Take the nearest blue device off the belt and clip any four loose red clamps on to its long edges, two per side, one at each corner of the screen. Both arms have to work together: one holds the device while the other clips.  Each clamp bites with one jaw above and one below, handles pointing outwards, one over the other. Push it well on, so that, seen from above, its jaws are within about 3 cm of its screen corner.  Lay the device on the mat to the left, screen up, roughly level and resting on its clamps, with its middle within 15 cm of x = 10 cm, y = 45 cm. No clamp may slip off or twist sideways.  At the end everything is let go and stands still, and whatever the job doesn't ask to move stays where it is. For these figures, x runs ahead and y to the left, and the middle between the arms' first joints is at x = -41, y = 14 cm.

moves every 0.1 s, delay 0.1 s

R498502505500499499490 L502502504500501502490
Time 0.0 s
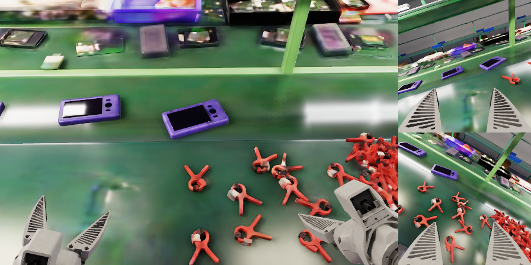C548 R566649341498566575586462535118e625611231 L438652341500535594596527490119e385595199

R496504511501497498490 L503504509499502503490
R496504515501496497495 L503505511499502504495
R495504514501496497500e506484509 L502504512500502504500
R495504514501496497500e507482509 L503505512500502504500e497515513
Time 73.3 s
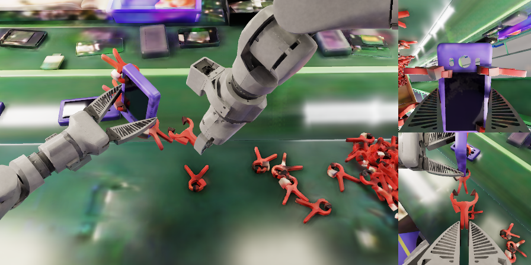C548 R501641371474593526568498573017e591540312 L464640406570500571432470567109e379590285

R491493505501501501490
R493494505
R493494506502501501490
R493494506
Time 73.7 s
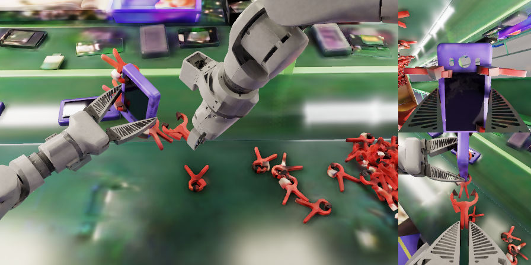C548 R497639372473592527569499573017e588539313 L464640406570500571432470567109e379590285

R493494505
R494494505
R496495504
R492491508501501500490
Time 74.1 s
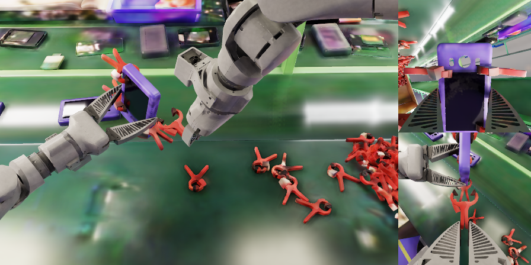C548 R495638373473592528569498573017e586539313 L464640406570500571432470567109e379590285

R487486511
R491489509
R498496503
hold
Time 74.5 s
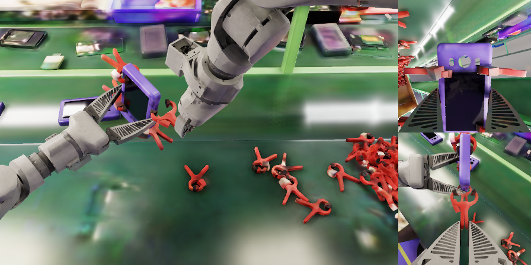C548 R492634376473592529569498572017e582538314 L464640406570500571432470567109e379590285

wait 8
R498500502500501501490
R495501504500502502490
R492499508
R491498511
R490498510
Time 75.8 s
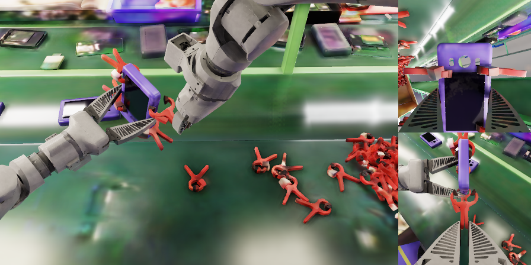C548 R490633379472591530571499571017e581538315 L464640406570500571432470567109e379590285

R489499507
R490499507
R490499507
R492500506
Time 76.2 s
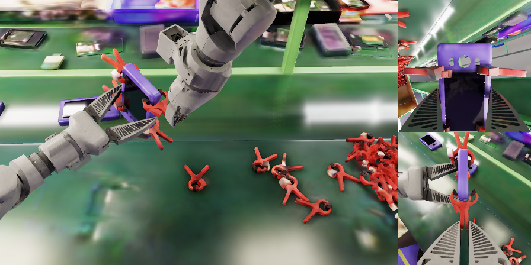C548 R487632382472591530571499571017e577538316 L464640406570500571432470567109e379590285

R493500504
R494500503500500500509
R495500502 L501499498
R496500501500500501514 L502499498
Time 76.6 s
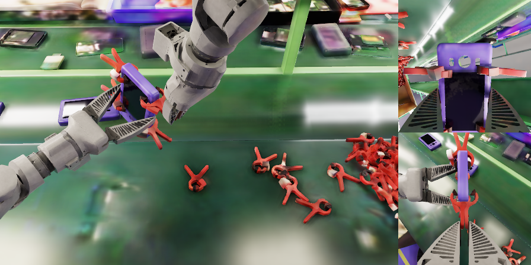C548 R485632383473592529571498571017e574538317 L463640406569500572431470566109e379590285

R496500501500500501505 L503499497
R497501501500500501507 L503499497
R498500501 L502499498
R498500501500500500509 L502499498
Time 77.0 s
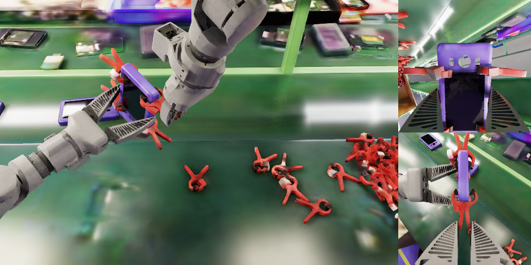C548 R485632383472592529571499571031e574538317 L463640406569500572431470566109e379590284

R499500500500500500506 L502500498
R500500500500500500518 L502500499
R500500499500500500515 L502499499
R508494492500500500530
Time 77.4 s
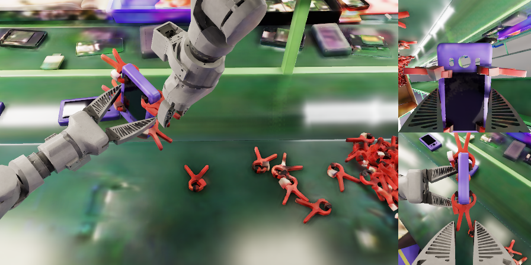C548 R484632383472592529571499571049e575538317 L464640405570500571432470567109e379590285

R515488485500500500524
R525477478501500500529
R532472473501500500518
R533472474501501499510
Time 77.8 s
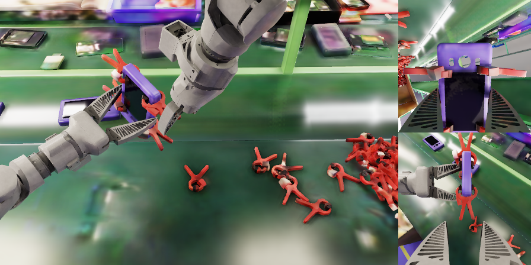C548 R491625374471591529570500571085e582534312 L464640405570500571432470567109e379590285

R530476478
R518486488
R509495496
R505501499
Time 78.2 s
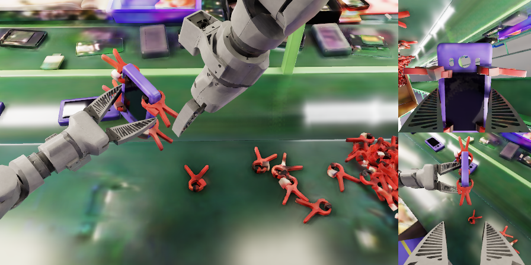C548 R497618369471591530571499571086e589530305 L464640405570500571432470567109e379590285

R505502499
R505501499
R505501499
R503501499
R502501499
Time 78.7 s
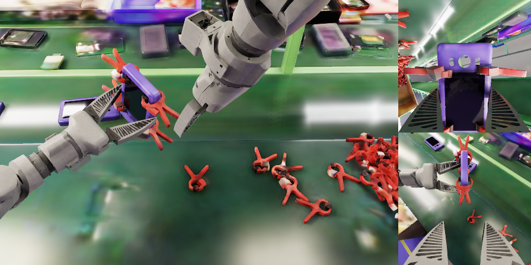C548 R498618369472591530571499571086e590530305 L464640405570500571432470567109e379590284

hold
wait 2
L494508496493497501490
L489515492486493503490
L485518489483491504490
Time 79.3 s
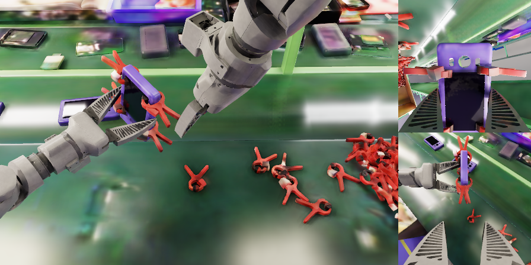C548 R499619369472591530571498571086e590530305 L462643404567508574429476567109e377587282

L484516489483491505490
L484517489483491505490
L483502496484489505490e498454492
L481493499483488505490e499451489
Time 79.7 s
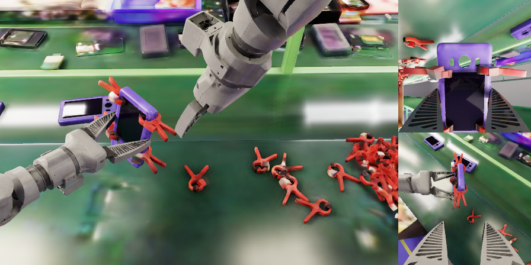C548 R499619369472591530571498571086e590530305 L458655398559527576425486564109e375578276

L479499494479486507490e499456484
L477503490477485507490e499459483
L478505487476485508490e500463485
L480507485476487508490e502465493
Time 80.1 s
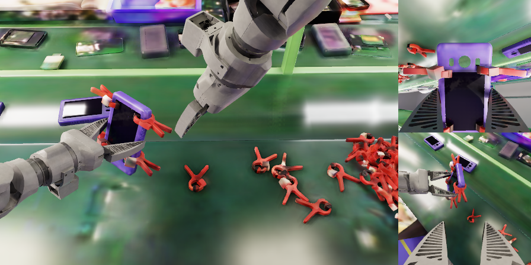C548 R499619369472591530571498571086e590530305 L451661395546548575416497554109e375568275

L484503487480490507490e506467505
L487507490483492506490
L487514490484492506490
L486516491484492506490
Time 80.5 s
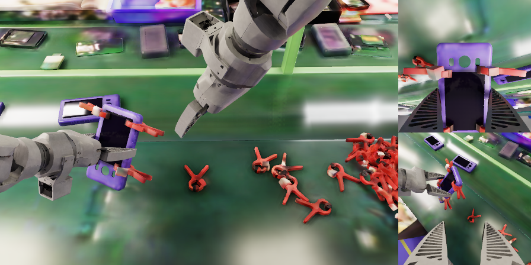C548 R499619369472591530571498571086e590530305 L446663390533568565410503543109e378557277

L484521488483492505490
L484521488483492505490
L484520488483492506490
L485520489483492506490
